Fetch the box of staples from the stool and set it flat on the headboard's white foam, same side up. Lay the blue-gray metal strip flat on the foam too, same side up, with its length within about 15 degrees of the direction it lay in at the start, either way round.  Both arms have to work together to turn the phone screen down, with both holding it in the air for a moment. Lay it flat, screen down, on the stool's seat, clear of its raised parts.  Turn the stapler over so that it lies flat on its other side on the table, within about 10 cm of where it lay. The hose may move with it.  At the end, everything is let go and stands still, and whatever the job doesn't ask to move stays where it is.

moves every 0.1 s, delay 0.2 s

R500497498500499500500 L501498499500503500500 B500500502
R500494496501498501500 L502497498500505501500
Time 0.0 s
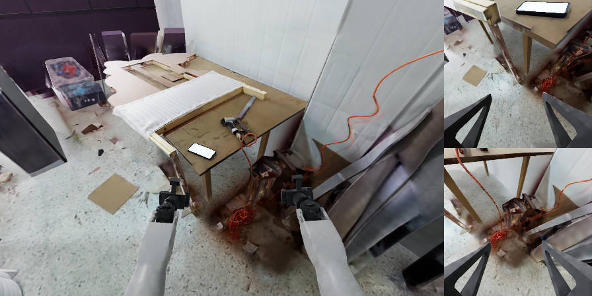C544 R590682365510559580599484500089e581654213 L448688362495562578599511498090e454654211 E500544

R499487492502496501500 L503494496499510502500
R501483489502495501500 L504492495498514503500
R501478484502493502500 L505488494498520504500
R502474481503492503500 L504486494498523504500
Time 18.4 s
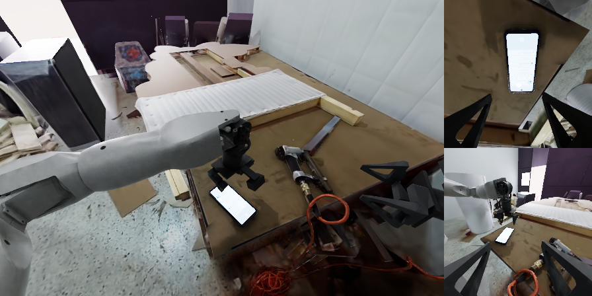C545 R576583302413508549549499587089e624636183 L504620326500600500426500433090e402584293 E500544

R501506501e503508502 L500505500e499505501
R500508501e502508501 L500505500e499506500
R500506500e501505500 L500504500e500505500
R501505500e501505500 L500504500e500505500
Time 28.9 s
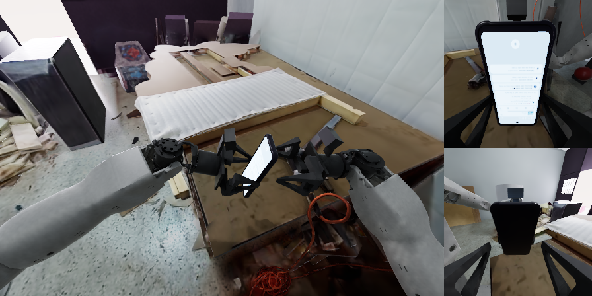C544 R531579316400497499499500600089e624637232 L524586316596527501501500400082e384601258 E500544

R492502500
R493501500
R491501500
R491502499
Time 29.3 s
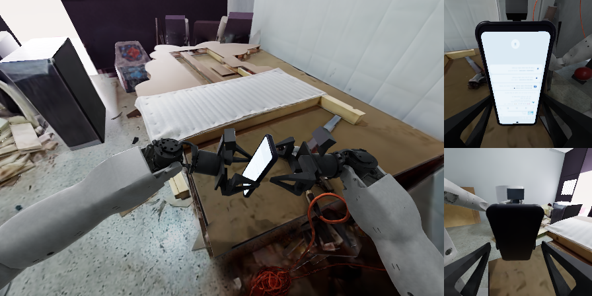C544 R528579317400496499499500600089e622638234 L524586316596527501501500400082e384601258 E500544

R491503500
R493503500
R496502500
R499503500
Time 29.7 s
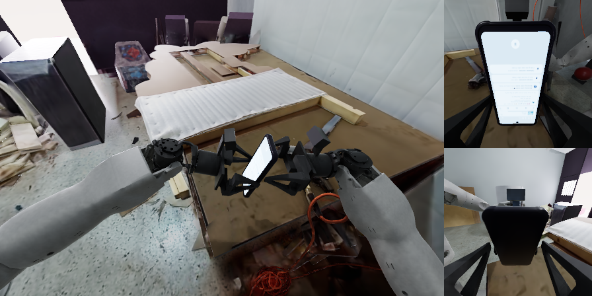C544 R525578316400496499499499600089e621639235 L524586316596527501501500400082e384601258 E500544

R499503500
R499503500
R499503500
R500503500
R500502500
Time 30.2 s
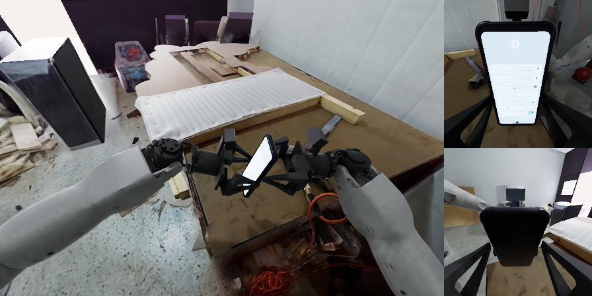C544 R525578317400496500500499600089e620639235 L524586316596527501501500400082e384601258 E500544

R500502500
R500502500
hold
R500502500
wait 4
R500502500500500501478
R500502500500500501478
R500501500500500500487
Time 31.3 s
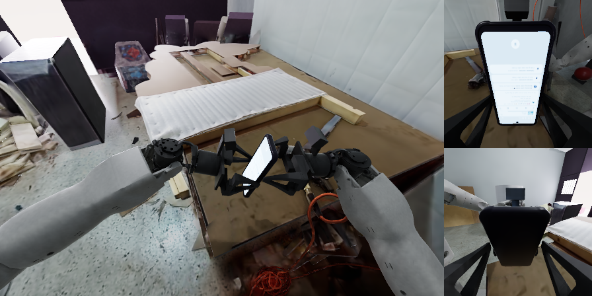C544 R525578316400497500500500600086e620639235 L524586316596527501501500400082e384601258 E500544

R500501500501500500487
R500501500500500500487
hold
hold
hold
hold
hold
hold
hold
R500502500
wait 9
L500501500500500500514
L500501500500500500509
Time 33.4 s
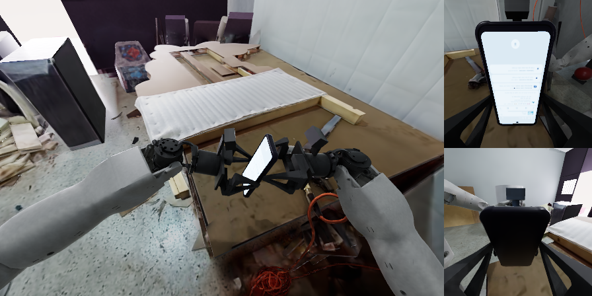C544 R525578316400497500500500600082e620639235 L524586316596527501501500400082e384601258 E500544

L500501500500500500507
L500505500
L499506500
L499505500
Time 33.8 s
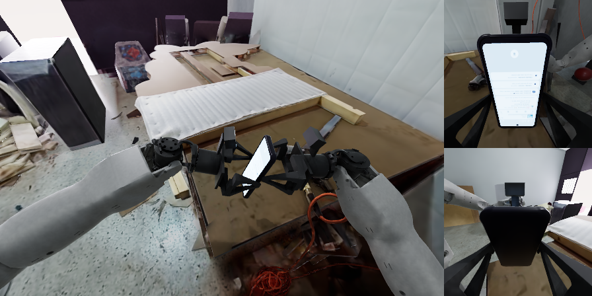C544 R524579316400498500500500600082e620639235 L524585316597526501500500400089e383601258 E500544

L496503500
L493501500
R504501500501500499490 L483499500
R508502499502500498490 L473496501
R520503498503501494490 L464495502501499500500
R529504497505502491490 L460496503503499500500
